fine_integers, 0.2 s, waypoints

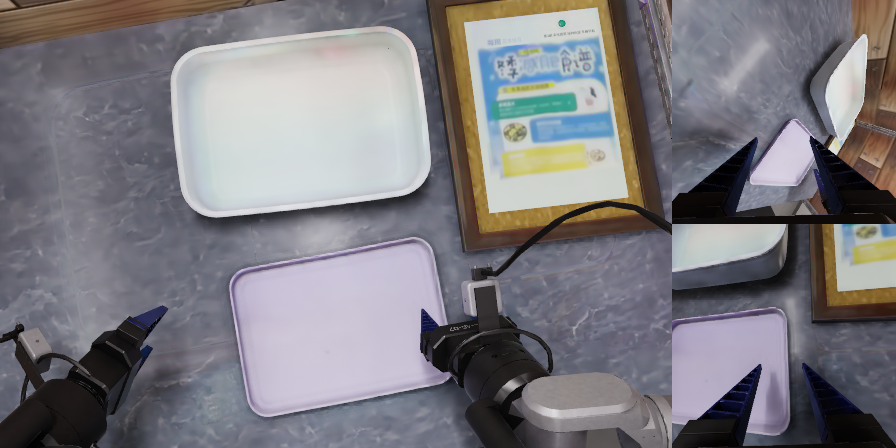R 251 -116 52, 55 16 -82, 0 -98 -20, 61. L 295 276 115, 48 -37 -79, 60 -52 61, 76. Camera 292 32 1011, 11 -2 -99, -18 -98 0
25136,-11650,5154,-28268,909,-8402,6136,29519,27611,11549,22936,10722,3940,7628

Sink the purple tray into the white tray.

24710,-11655,4448,-28310,877,-8525,3046,29538,27638,11546,22936,10719,3944,7530
